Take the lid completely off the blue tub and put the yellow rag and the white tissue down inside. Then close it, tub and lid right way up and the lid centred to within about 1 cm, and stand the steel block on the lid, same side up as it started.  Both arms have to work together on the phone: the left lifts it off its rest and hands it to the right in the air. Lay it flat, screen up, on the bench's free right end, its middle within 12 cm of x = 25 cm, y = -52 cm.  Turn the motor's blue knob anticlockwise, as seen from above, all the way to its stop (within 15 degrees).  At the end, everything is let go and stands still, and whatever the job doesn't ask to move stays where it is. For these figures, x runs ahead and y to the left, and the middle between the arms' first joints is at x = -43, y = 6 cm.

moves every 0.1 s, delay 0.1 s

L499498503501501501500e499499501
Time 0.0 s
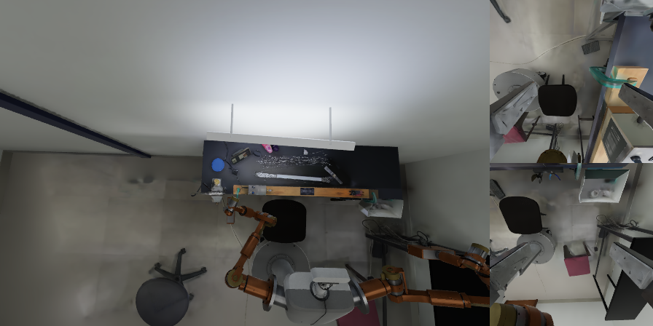C581 R727782176501600501600499494084e791742134 L484849221503600501502499600084e530842209

L498494511502502503500e499498502
L496487522504504506500e496496505
L495478534507506508500e493493508
L496470543509508511500e491490511
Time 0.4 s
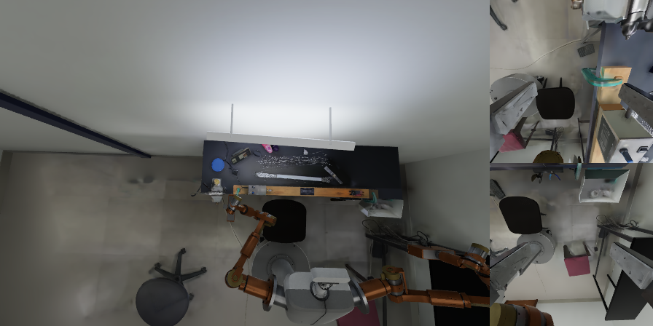C581 R727782176501600501600499494084e791742134 L483844228498600506507495600084e529841210

L499463550510509513500e490488513
L505457556511510514500e488486515
L511452559511511515500e486484516
L518450558510511516500e485482517
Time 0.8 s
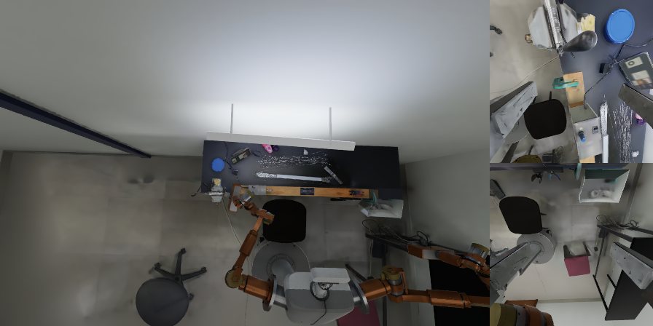C581 R727782176501600501600499494084e791742134 L484827250481596523523482596084e524835217

L526450557510511516500e485480517
L533454554508512516500e485479516
L537461549506511516500e484478516
L539470545504508515500e484477515
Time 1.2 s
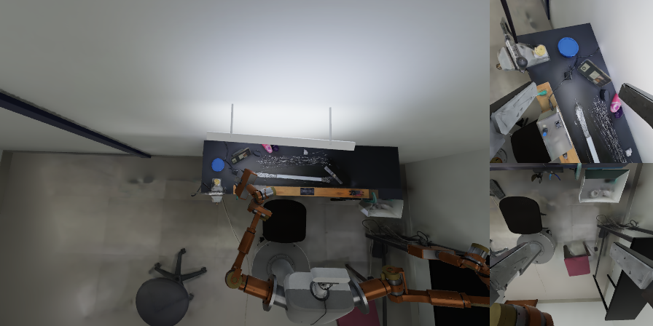C581 R727782176501600501600499494084e791742134 L496807273465585540543477587084e518826224

L538481540502506514500e484477514
L535491534500505512500e485477512
L529501529498502511500e486478511
L521508525497499510500e487479510
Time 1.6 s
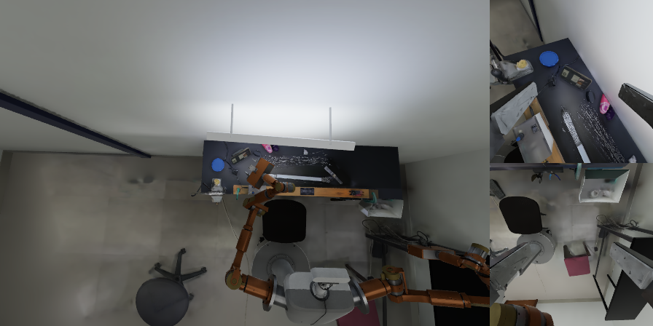C581 R727782176501600501600499494084e791742134 L512800289453576545553484583084e511817230

L513514521496497509500e487480508
L506518517496495508500e488482507
L500519513497493506500e490484506
L495518510497493505500e491486505
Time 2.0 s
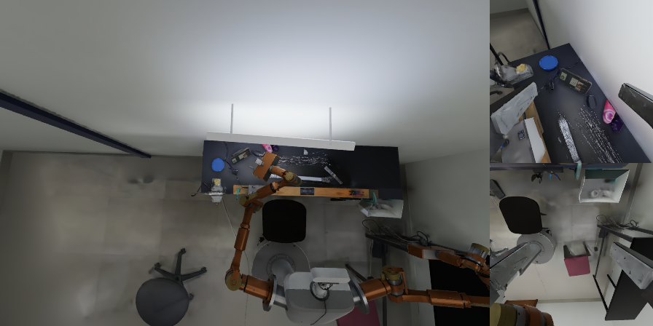C581 R727782176501600501600499494084e791742134 L516806297440571538549494587084e506808234

L493516508497493504500e493488504
L493514506498493502500e495491503
L494510503499495501500e497494502
L497507501e498498501
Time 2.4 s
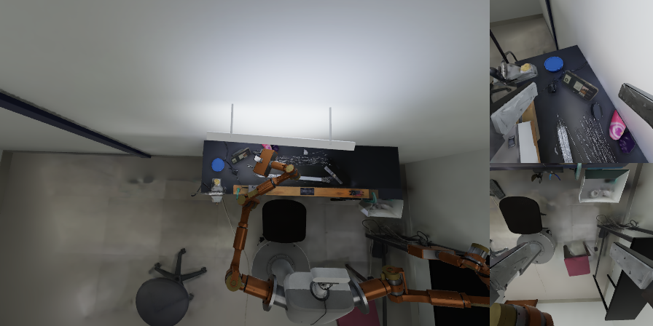C581 R727782176501600501600499494084e791742134 L513811300433569529540500592084e503803235

L501504501e500499500
L502502501
L503502500
L503502500
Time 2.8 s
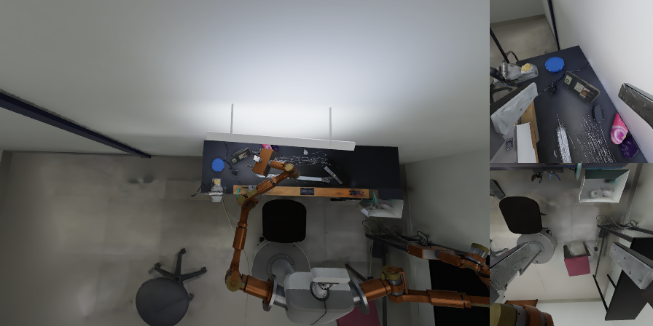C581 R727782176501600501600499494084e791742134 L512812301433568528539500592084e502802235

L503502500
L502502500
L502501500
hold
L499502501499500500500e499500500
L493506504497502499500e493500501
L487512509495505498500e484500501
L481517513494507497500e475500501
L475522514492508495500e468500501
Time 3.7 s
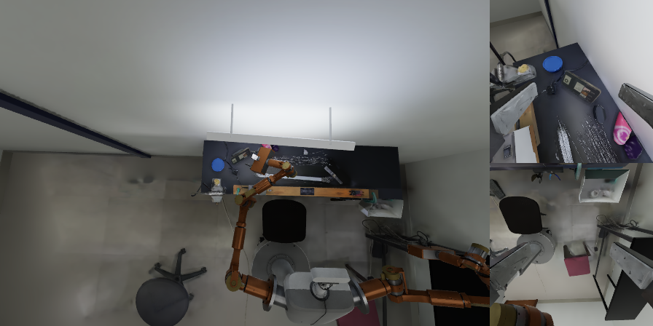C581 R727782176501600501600499494084e791742134 L509816304436571528543503590084e497802236

L469528515490510493500e461500500
L465532514489511492500e455500498
L462534511489512491500e450499495
L461536508489513489500e446498492
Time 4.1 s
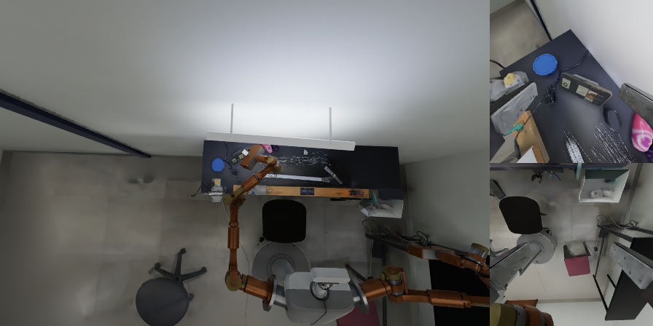C581 R727782176501600501600499494084e791742134 L497828310448581526558511581084e480802236

L460537504489513487500e443498488
L460536499490512485500e442497484
L461534494492511483500e441496480
L463531490494510483500e441495476
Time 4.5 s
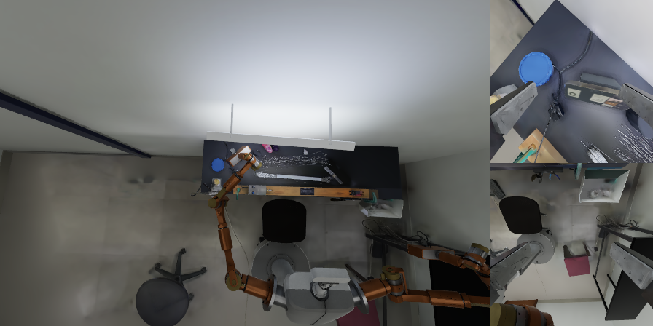C581 R727782176501600501600499494084e791742134 L482843312471593520575509565084e457801231

L464527486495509482500e443494472
L466522484497508481500e445493469
L468516483499505481500e449492467
L471511482501504482500e453491465
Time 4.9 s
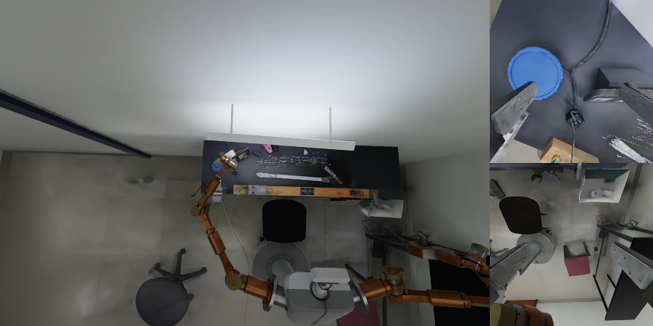C581 R727782176501600501600499494084e791742134 L468854307500599516584491554084e433799220

L473506483503502483500e457491464
L474502485504500484500e462491465
L476499486504500486500e468491467
L478496488504499488500e473492470
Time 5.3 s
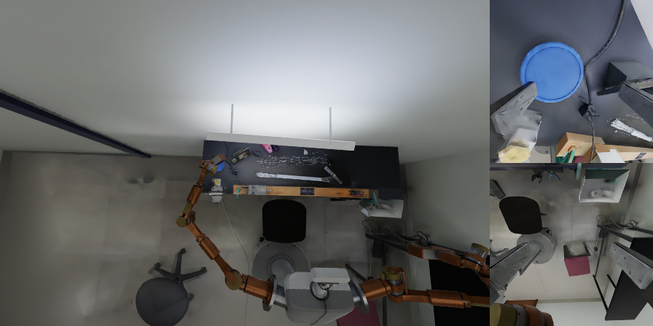C581 R727782176501600501600499494084e791742134 L458856300525595519581469550084e416795206

L481495491505498490500e478493473
L484495493504497492500e482494477
L488496494503498494500e488496483
L493497497502499497500e493498490
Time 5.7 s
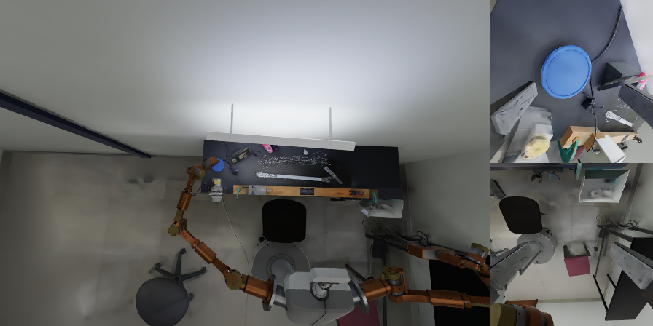C581 R727782176501600501600499494084e791742134 L450855297537589525574455550084e407793197

L497499499e497499496
hold
hold
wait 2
L497507497504500494486
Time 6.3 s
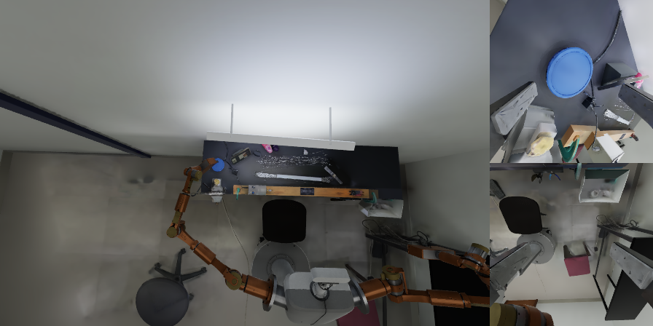C581 R727782176501600501600499494084e791742134 L449854296538588526573453550084e405792193

L494514494508500488486
L488526487513499482466
L485534485517499476470
L487531488511499482476
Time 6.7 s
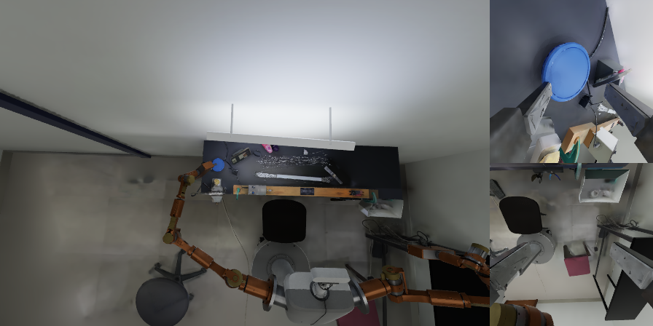C581 R727782176501600501600499494084e791742134 L448860294558572539561430538049e400794185

L495526495505498489485
L506514502503500495491
L507511504500499499495
L505503503500500500492
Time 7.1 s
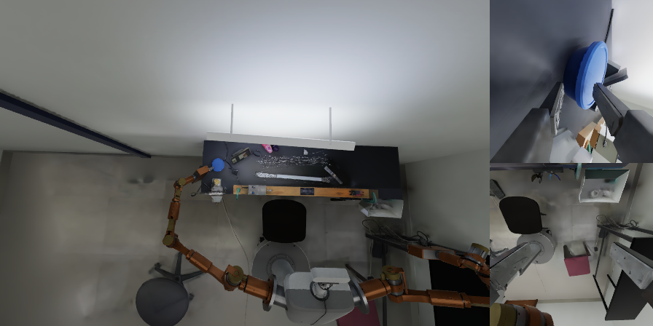C581 R727782176501600501600499494084e791742134 L445870292566560545550420533028e398798180

L502497501500500500493
L500495500500500500491
L500495500500500500493
L500497500500500500490
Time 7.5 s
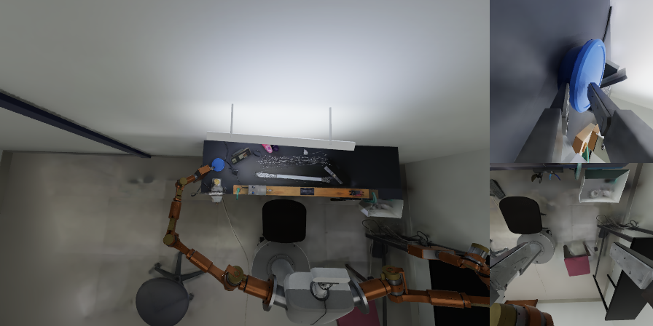C581 R727782176501600501600499494084e791742134 L447869293566560545550420533017e399798181

L500499500500500500491
hold
hold
hold
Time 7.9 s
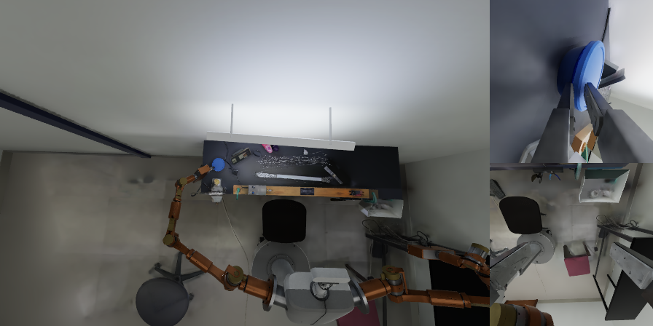C581 R727782176501600501600499494084e791742134 L447868293566560545550420533010e399798181

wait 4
L500493500
L500485500
L499478500
L499475501
L500484501
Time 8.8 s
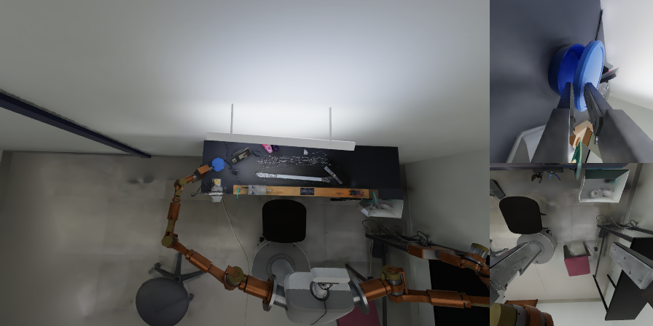C581 R727782176501600501600499494084e791742134 L447862293566560545550420534010e398796180

L500495501
hold
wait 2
L493500495
L485500490
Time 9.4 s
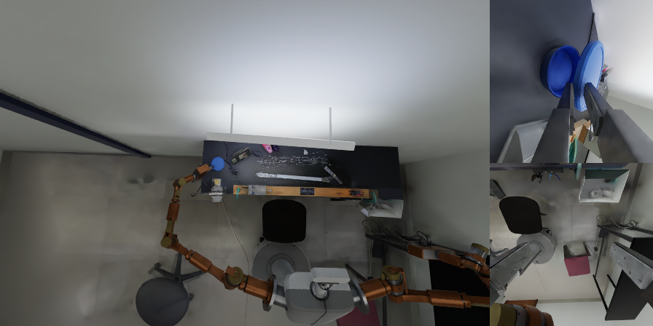C581 R727782176501600501600499494084e791742134 L447859293566560545550420533010e397794179

L472500482
L463500477
L460503476
L463506477
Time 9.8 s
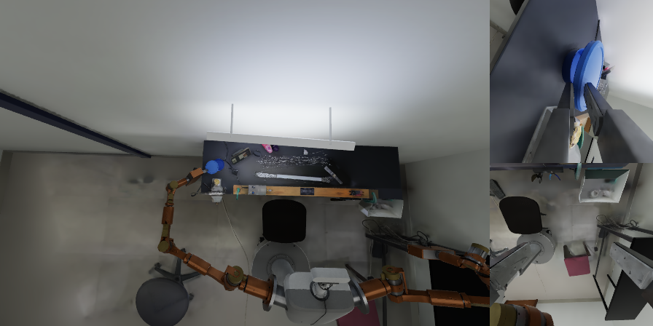C581 R727782176501600501600499494084e791742134 L435859286566560545550420533010e395791174

L472519482
L479530487
L487531492
L493528495e503521502
